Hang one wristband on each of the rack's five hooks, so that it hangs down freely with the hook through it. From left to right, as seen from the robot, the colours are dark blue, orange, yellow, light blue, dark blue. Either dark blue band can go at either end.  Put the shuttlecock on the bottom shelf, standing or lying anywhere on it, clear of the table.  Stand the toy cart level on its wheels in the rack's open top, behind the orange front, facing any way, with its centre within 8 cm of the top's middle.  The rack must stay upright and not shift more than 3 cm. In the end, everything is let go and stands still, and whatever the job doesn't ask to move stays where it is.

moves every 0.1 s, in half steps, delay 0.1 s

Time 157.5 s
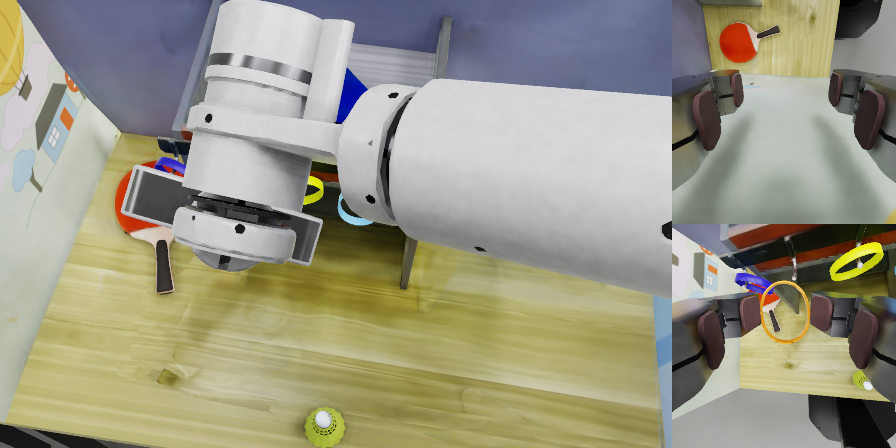C563 R464677348482584550593532481049e555547273 L393644358502600500484500401102e336569311

hold
R503506508
R505510518
R507512519
R507514519
R507514519
R507512519
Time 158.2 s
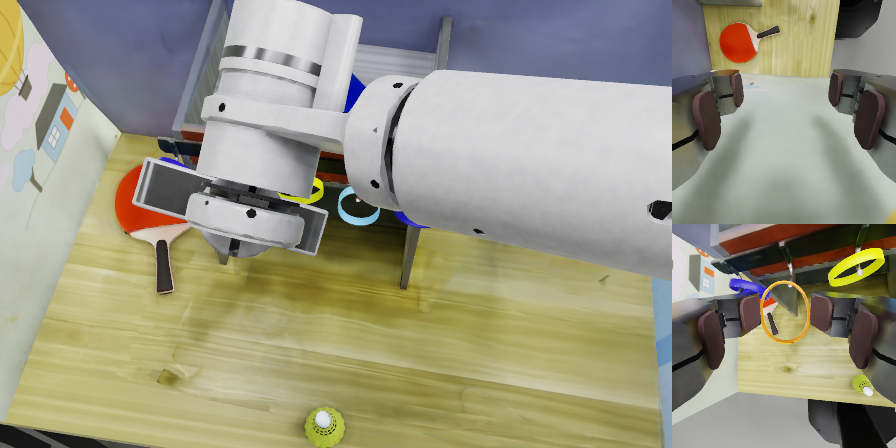C563 R465680351482585550593532480049e555548275 L393644358502600500484500401102e336569311

R507512519
R507512517
R504520512
R501526506
R503520504
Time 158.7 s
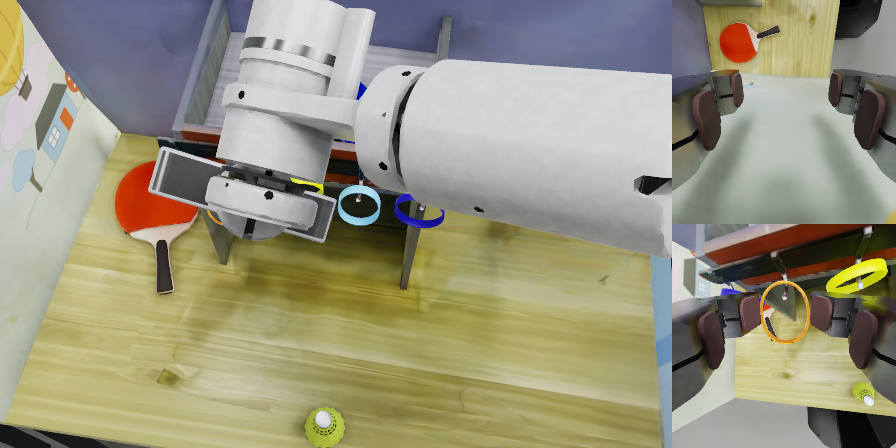C563 R467684356482584550593532480049e555551278 L393644358502600500484500401102e336569311

R499518506500500500507
R497522509500500500507
R497522509500500500506
R497516509500500500507e501518520
R498508502500500500512e507514517
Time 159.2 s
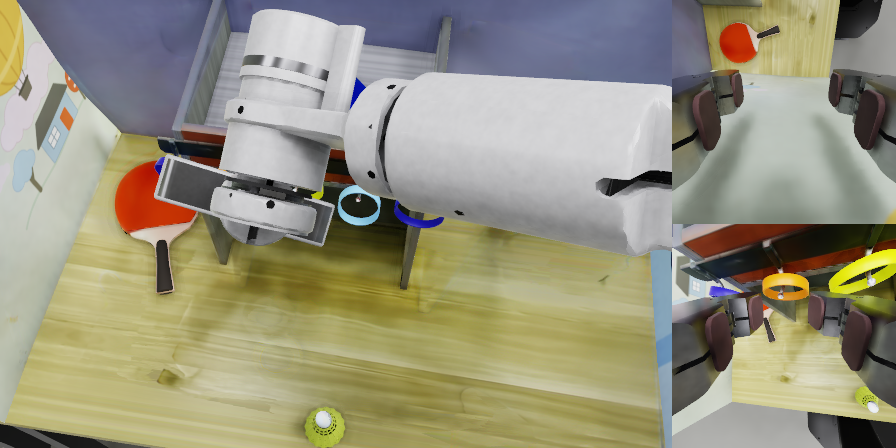C563 R467690359482584551593531481055e553553280 L393644358502600500484500401102e336569311

R495502495498500500514
R499490490500500500506
R500482486500500500507
R500478484
R498478484
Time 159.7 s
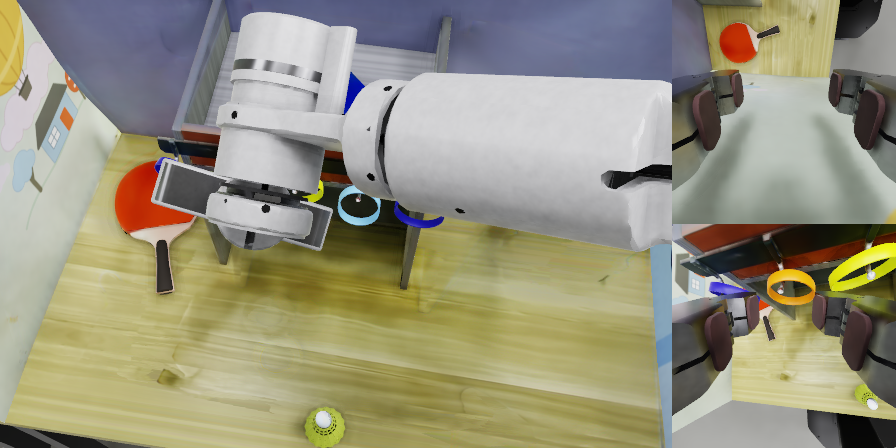C563 R466688356482585550593532480070e554553281 L393644358502600500484500401102e336569311

R498478484500500500534
R498478484500500500532
R500478484502500500509
R499478482
R499488490
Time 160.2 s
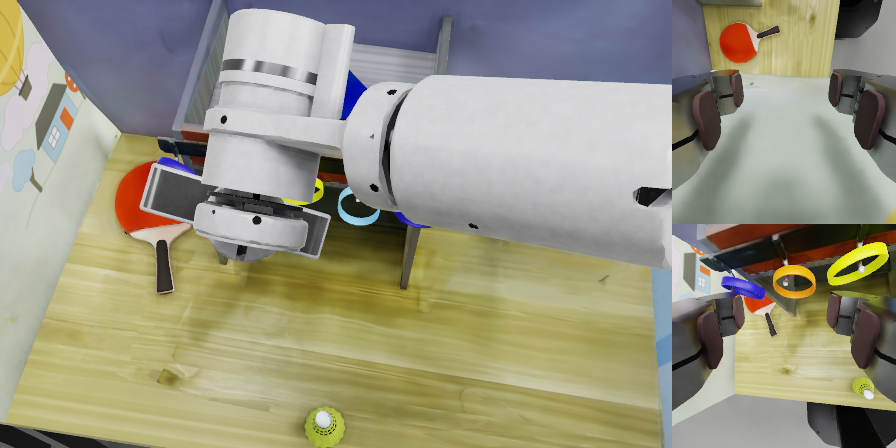C563 R465683351482584550593531481101e555550278 L393644358502600500484500401102e336569311

hold
hold
hold
R500504500500498502500e507500503
R498516498498492502500e509500505
R497528496498486502500e511500506
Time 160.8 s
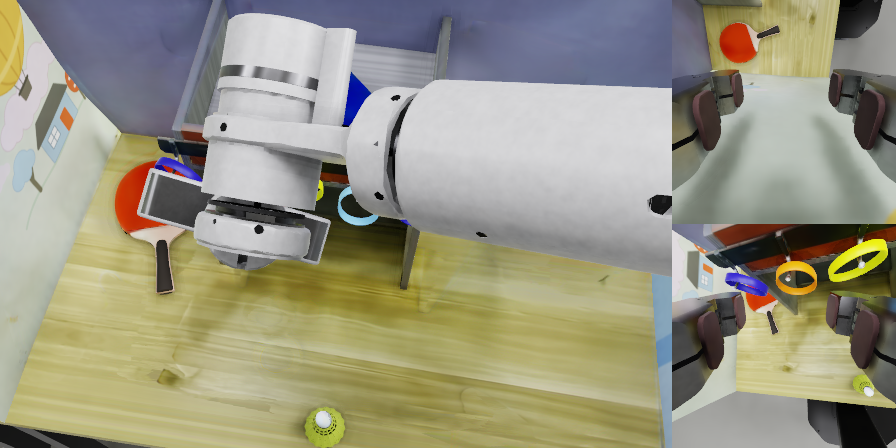C563 R465683350480584550593532482101e556549277 L393644358502600500484500401102e336569311

R501540496500482502500e515502508
R502552490499478504500e518502510
R508556483499478506500e522502511
R515556480499478508500e526502512
R516552473499478508500e528502512
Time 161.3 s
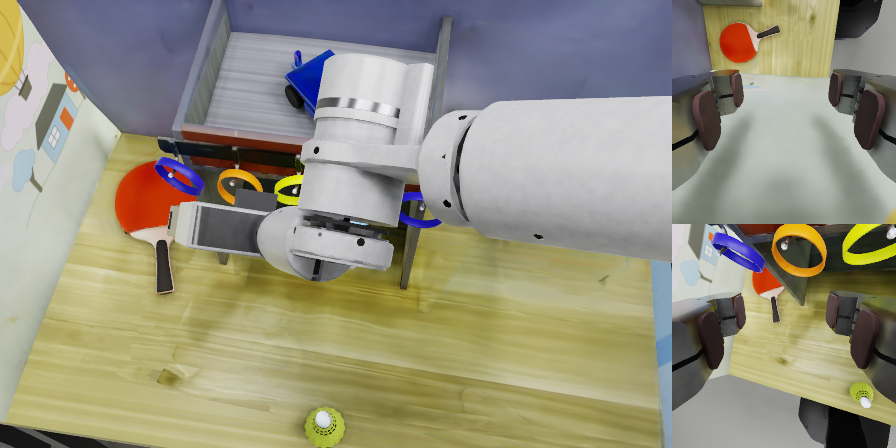C563 R464694347467583544593537501101e561549279 L393644358502600500484500401102e336569311

R524546474499480510500e528504512
R522536472500484512500e528502510
R525526476500488514500e526504510
R525518480502490512500e524504509
R522510485501494510500e517502506
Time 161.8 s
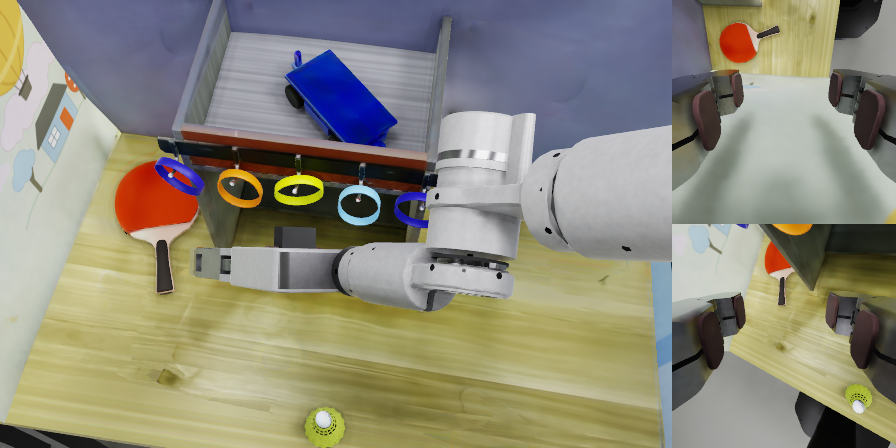C563 R468704339449577537586548518101e568550282 L393644358502600500484500401102e336569311

R519506491503496506500e515502506
R511504494e509502505
R506502497e502500502
hold
hold
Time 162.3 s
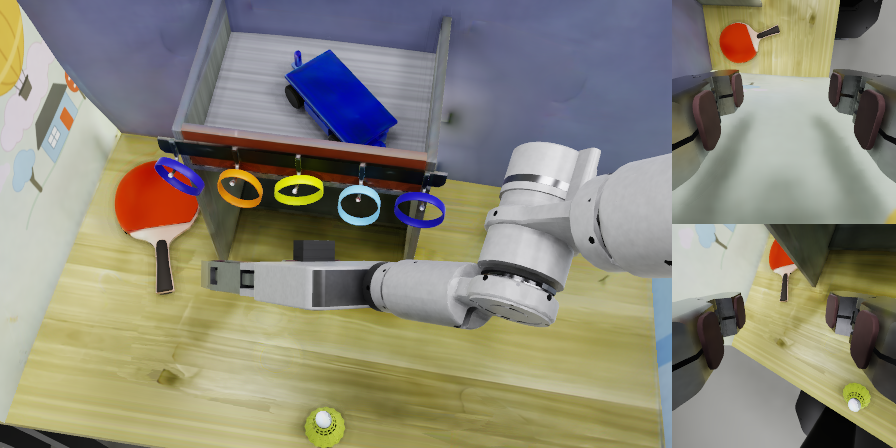C563 R471705338446576537584550519101e571551283 L393644358502600500484500401102e336569311

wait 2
R500502500500500502500e503504506
R497510496501498504500e504512514
R495522493501494504500e501522522
R491530491501492506500e503534532
R490540489503490508500e504546542
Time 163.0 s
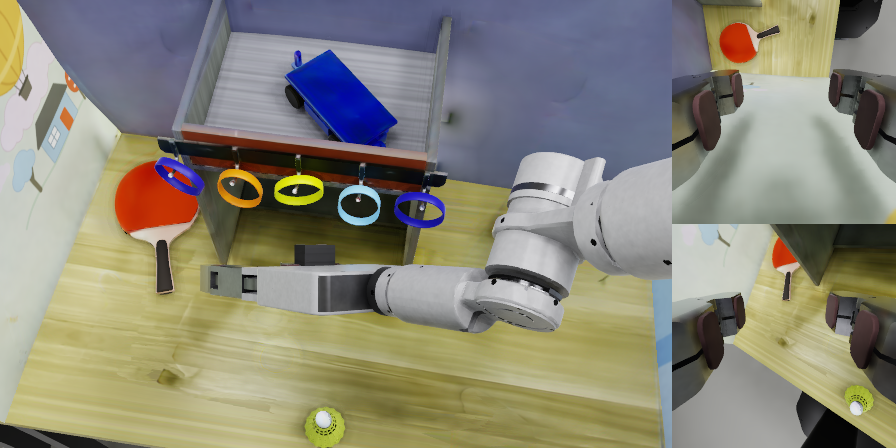C563 R470708337443574536582552522101e572554287 L393644358502600500484500401102e336569311

R490546487505488509500e505556548
R495554482505488509500e506566552
R499558480507488509500e506576554
R505562479512490510500e506588554
R511564476514490510500e504598552
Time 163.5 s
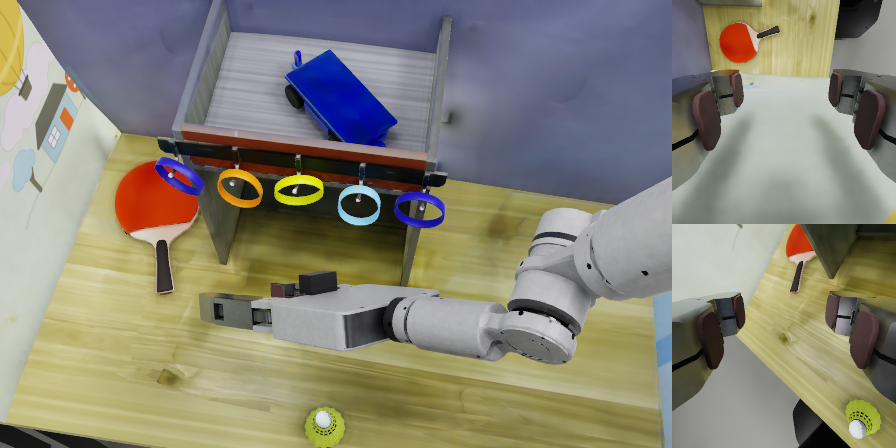C563 R468721334432564535573558537101e573574300 L393644358502600500484500401102e336569311

R520568473515492506500e505604546
R526568468519492503500e504612542
R535568464521492503500e503620534
R543566461522494501500e502626526
R550564456526496498500e501628518
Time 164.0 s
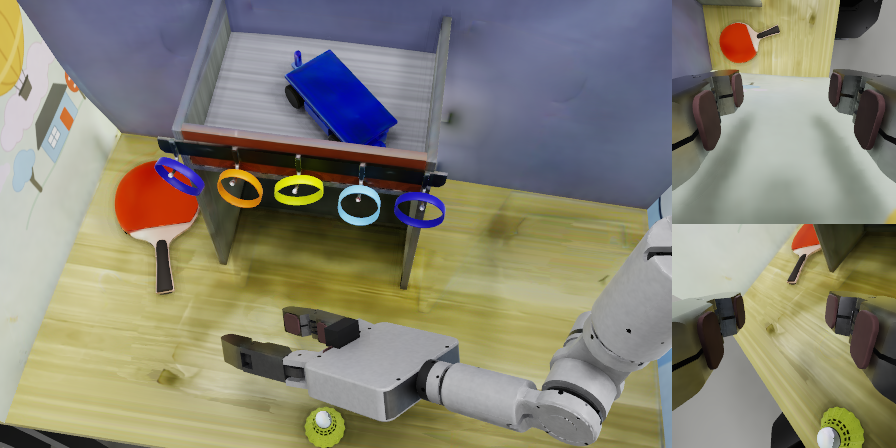C563 R474737326426554540566551554101e574603310 L393644358502600500484500401102e336569311

R554556454528496496500e499626508
R559554447527496492500e500622500
R557542447527496490500e499614492
R556538441525496490500e498610484
R554530443525496488500e497604478
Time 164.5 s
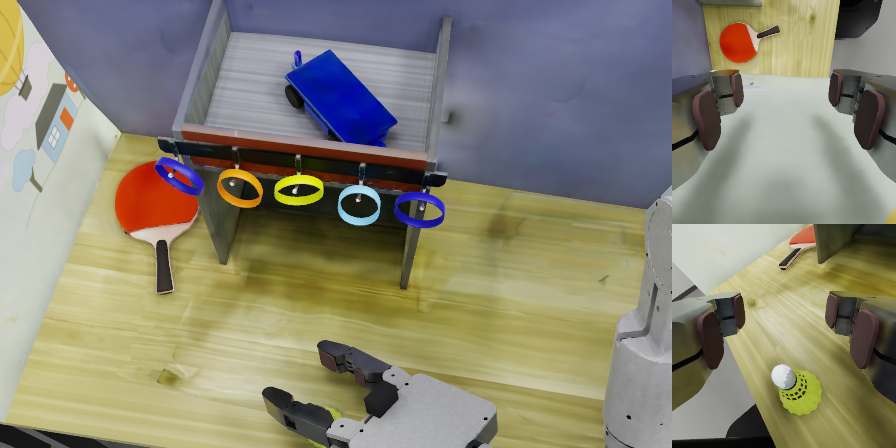C563 R488748313427546550566531569101e573633310 L393644358502600500484500401102e336569311

R553522446525496488500e496596474
R547516447523496489500e496586472
R541512449521496489500e498574472
R536506458519496489500e498562474
R530504467515496492500e497546478
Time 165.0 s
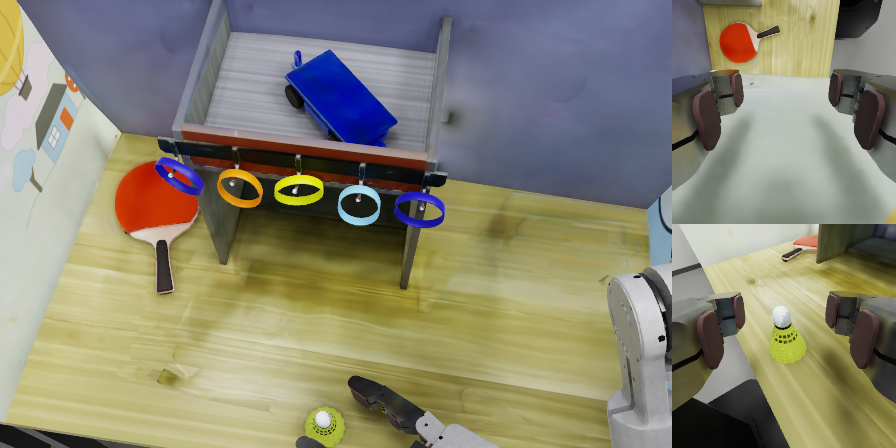C563 R498751301428542555565511575101e573653305 L393644358502600500484500401102e336569311

R523502476509498495500e498532484
R514502488505500495500e499518490
R508502497e499508496
R506502501
R505502503
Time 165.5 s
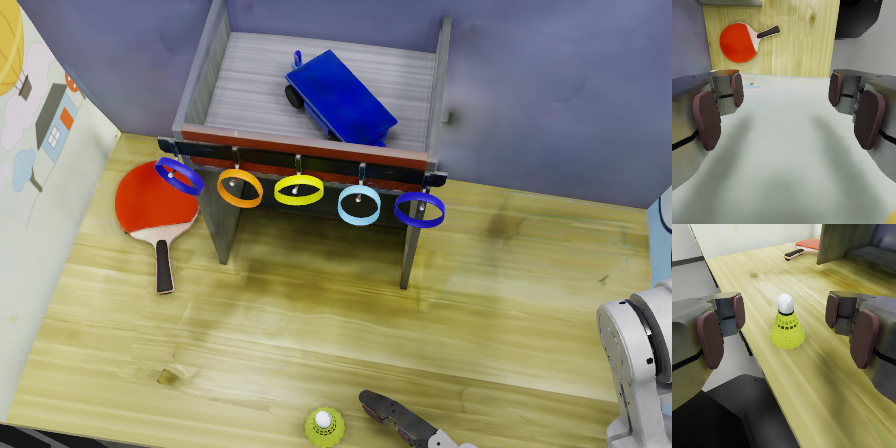C563 R502751297429541557564505577101e572659301 L393644358502600500484500401102e336569311

R505502503
hold
hold
hold
R495504505502500500460
R487510510502500500460
